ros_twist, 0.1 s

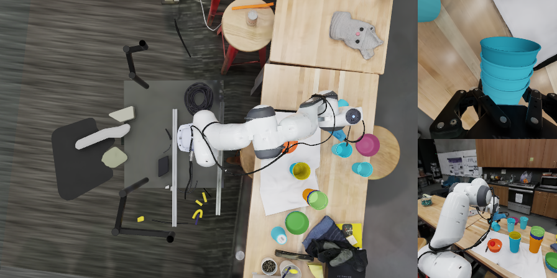R 658 121 26, 5 8 -100, -78 62 1, 70. Camera 54 -4 2015, -2 0 -100, 100 0 -2

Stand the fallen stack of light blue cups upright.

twist: {linear: {x: -0.018, y: 0.011, z: 0.092}, angular: {x: -0.26, y: 0.06, z: 0.08}}
gripper: {position: 0.029}
